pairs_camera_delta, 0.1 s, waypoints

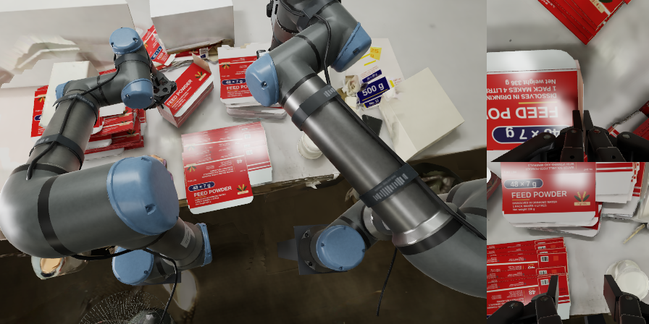R 101 -252 750, -2 19 98, 100 -8 3, 44. L -294 -205 959, 1 32 95, -61 75 -25, 3. Camera 979, 0 -32 -95

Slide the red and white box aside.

R: position x=-97 y=-28 z=+58 rotation rx=-11.6 ry=+1.1 rz=-1.8 grip=+1 | L: position x=-39 y=-18 z=+5 rotation rx=+0.6 ry=+6.8 rz=+20.2 grip=-3
